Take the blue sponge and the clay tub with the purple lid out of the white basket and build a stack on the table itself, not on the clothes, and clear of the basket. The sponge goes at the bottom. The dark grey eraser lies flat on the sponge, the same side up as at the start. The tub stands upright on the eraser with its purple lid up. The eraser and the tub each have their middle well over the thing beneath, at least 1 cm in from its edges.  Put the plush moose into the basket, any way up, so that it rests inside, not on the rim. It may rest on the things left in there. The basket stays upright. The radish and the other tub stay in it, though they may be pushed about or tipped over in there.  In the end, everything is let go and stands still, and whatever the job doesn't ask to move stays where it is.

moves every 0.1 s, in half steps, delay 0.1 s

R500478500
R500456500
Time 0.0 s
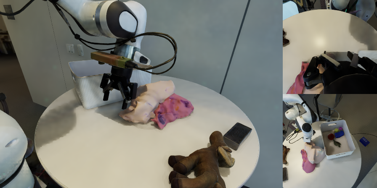C526 R476572363478594476416494554088e422464291

R498422508501496498500
R495392515503490499500
R480372542507472495500
R468364567511454492500
R452376590516438490500
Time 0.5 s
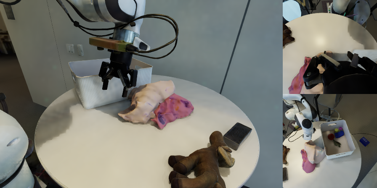C526 R475556369482595477411494545088e421464290

R446392605518426491500
R441418614518422491500
R440436617517420493500
R441456627519422493500
R445470642520422494500
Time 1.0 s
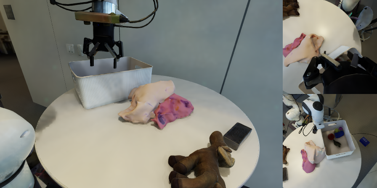C526 R461540390496599485400496499088e421464291

R446482654519428498500
R445488662518432500500
R442494672514440502500
R438498681513446504500
R440504673508458506500
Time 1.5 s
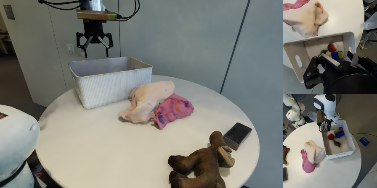C526 R449538417502600497409501458088e423464302

R445510662506468505500
R459512629504480506500
R470510601502488505500
R484504566502494505500
R491498542502496505500
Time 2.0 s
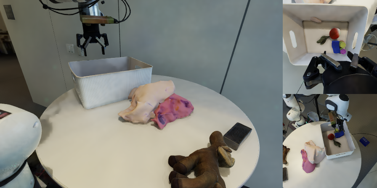C526 R441541438502600499416501446088e425466318

R495494524
R495492515
R495492511
R494494508
R497498507
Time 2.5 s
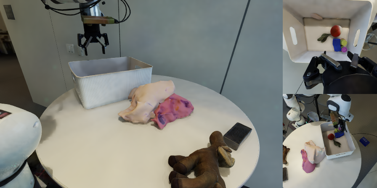C526 R441540440501600500416501446088e426467322

hold
hold
hold
R502500496
R500498496
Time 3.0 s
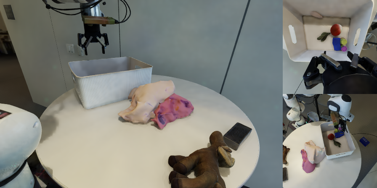C526 R441540441500600500416500445088e426467322

R500498496
hold
hold
hold
R503512479502500501480
R507526461502500501480
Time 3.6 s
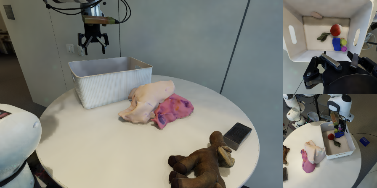C526 R441540441500600499416499445085e426467321

R515562427511498505483
R521594399522496510493
R519618396527496513500
R515630399529498514500
R503610424523498509500
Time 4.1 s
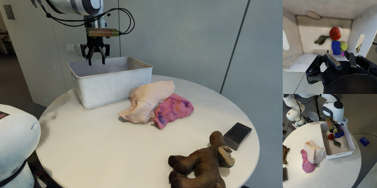C526 R444556431492599507417497444067e426465313

R495588449516500503500
R492550470511500501500
R493524483507500499500
R494506488507500499500
R495500491507500499500
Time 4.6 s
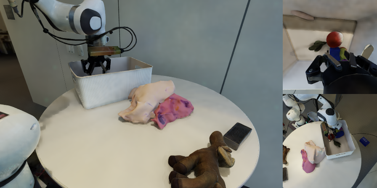C526 R444567426490599510417498444067e425464308

R495498491507500499500
R495500491507500499500
R496500489
R495500491
R496500494
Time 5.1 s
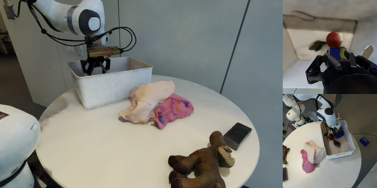C526 R444567425491599513417500444067e425464306

hold
hold
R503500504
R502500505
R502500505
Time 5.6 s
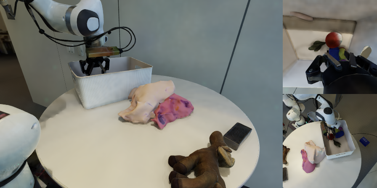C526 R444567424490599514417500444067e425464306

R500500504
R500500504
R500500504
R500500504
R501522512
R499542520498498499500
R498574523
R494600522
R493600519
R491588514
R490556515
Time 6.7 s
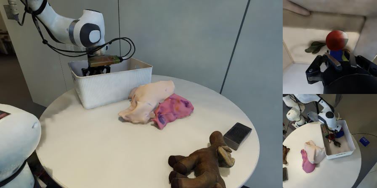C526 R443581428491599513418500443067e426465313

R487532518
R487512514
R490504511
R494500508
R497500507
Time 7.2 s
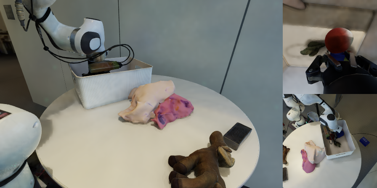C526 R442584429491599513418500443067e426466317

R497500507
R497500507
R497500505
R498502504
hold
hold
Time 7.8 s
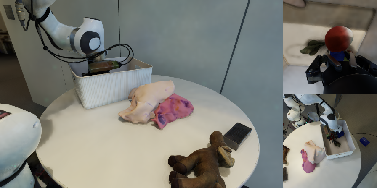C526 R441584430491599513418500442067e426466317

hold
hold
hold
hold
hold
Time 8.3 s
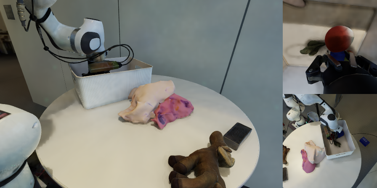C526 R441585430491599513418500443067e426466318

R500498500498500499460
R500498500498500499460
R501498498498500499460
R501500498498500499460
R502500496498500499460
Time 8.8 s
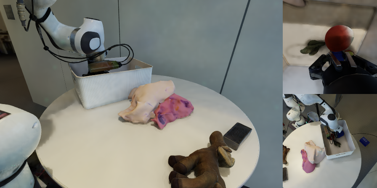C526 R441584430491599513418500443040e426466318

R502500496498500499460
R507480503498500499460
R515462510498500499460
R532418513498504499490
R548382512501510498490
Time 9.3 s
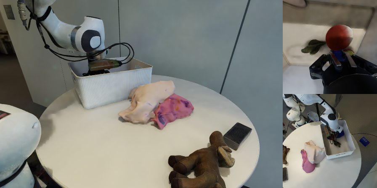C526 R442581432490599513417499444040e426466316

R563354488501524498490
R572338461501534498490
R571342430499548497490
R570352409500558496490
R562374392500568496490
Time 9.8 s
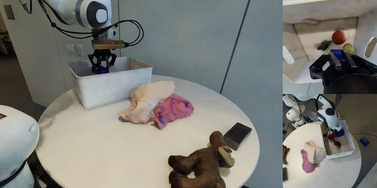C526 R455554428493599514407498464040e425464306

R558392384502574496490
R551416374501580498490
R549434366501584498490
R543458359501590498490
R538472356502592496490
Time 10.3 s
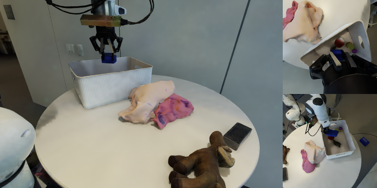C526 R466536408501599515401498516040e418465288

R530492357502596496490
R526506357503596495490
R525522359501598494490
R523534358501598494490
R522548360500598496490
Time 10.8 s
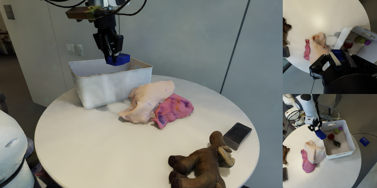C526 R473535385509599510429499571040e406469275

R521556364503598495490
R521568368503596495490
R520576370501594494490
R521588373501590494490
R523598378501588494490
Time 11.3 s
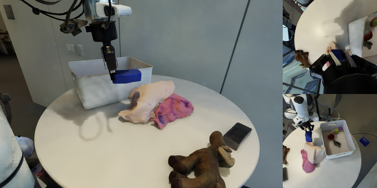C526 R477546363513599501484501599040e392475271

R525612383502582492490
R530624390503576490490
R530636406503558490490
R528644418503540493490
R518634444503522493490
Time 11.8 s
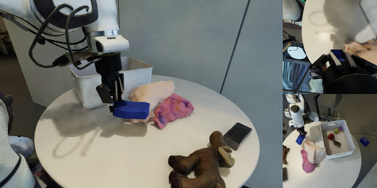C526 R483567344513599494530502595040e383479275

R510622465503510493490
R506590483503504495490
R503566493
R504538497
R505522498
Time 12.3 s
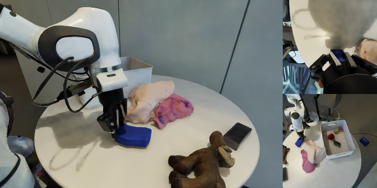C526 R483583340513599494535501594040e383477278

R505512498
R505510498
R504508495
R504508495
R502508496
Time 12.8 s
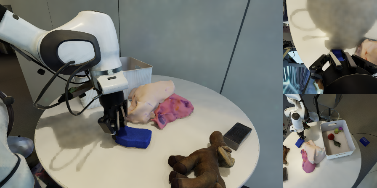C526 R484584340514599494535501594040e384476279

R502506496
hold
hold
hold
hold
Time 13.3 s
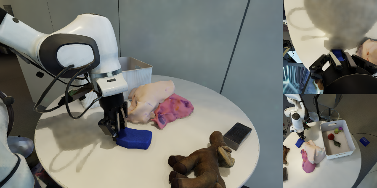C526 R484585340515599494534500594040e384476278

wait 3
R498498499500500500536
R498498499500500500536
R498498499500500500536
R498498499500500500528
R495478502500500500519
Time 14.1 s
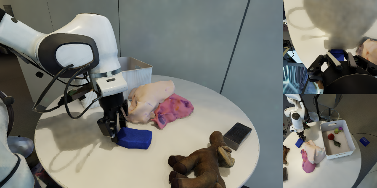C526 R484585340516599495534500594067e383477278

R490456502499500502509
R497430507499494502500
R504408515501490503500
R541400526501470507500
R575400534502454510500
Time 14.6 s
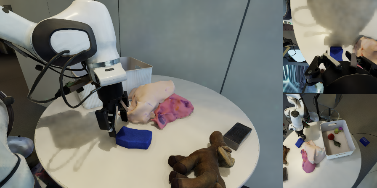C526 R486575340518598496532499595076e382478276

R615418533499442515500
R642440532498434519500
R663466529492432521500
R679486528491432523500
R691500527491432520500
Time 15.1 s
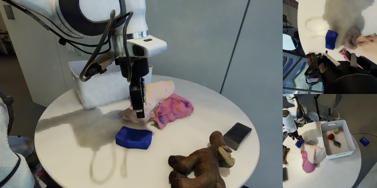C526 R507560342514599504495497600076e398471280

R700510527490434517500
R705518525489436515500
R706524528490438515500
R706528532493442514500
R705530534492446516500
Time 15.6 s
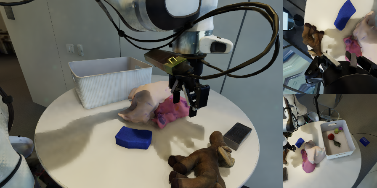C526 R541560341508600503458500591076e428465296

R705532534493450514500
R708534537493452514500
R694536539494462513500
R681538540495470511500
R640538540497478510500
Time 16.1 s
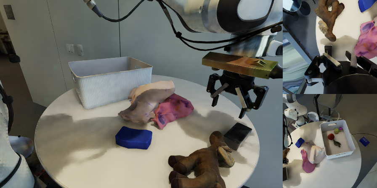C526 R574562341503600500438502578076e455472313

R605538541498484508500
R565532540501490507500
R537526540503492508500
R518522537504492506500
R510520536504494506500
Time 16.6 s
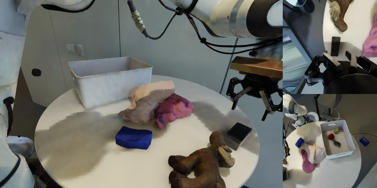C526 R587563342503600498435503576076e468481320

R505522536505494507500
R503524535505494507500
R504524529504494506500
R507520519
R505510509
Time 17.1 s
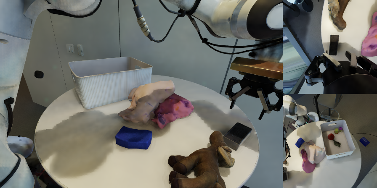C526 R587566346500600500433500574076e470483322

hold
R498494499
R496492498
R496494500
R494498499
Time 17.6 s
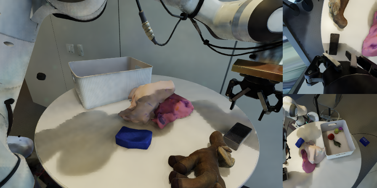C526 R588566346500600500433500574076e472484322

R493498501
R494498499
R494498499
R494498499
R494498499
R494500499
R494502499
R495502497
R496502498
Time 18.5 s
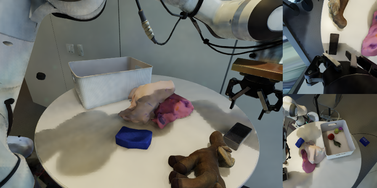C526 R588566346499600500433499574076e471484322

hold
hold
R499514493498502499500
R495528487498504499500
R493558481499508497500
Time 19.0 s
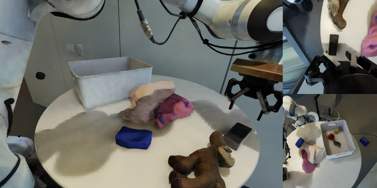C526 R586567346498600500433499574076e471484322

R495584478499512497500
R500598482499512497500
R503600490499510497500
R508582497500506496500
R514564502500506496500
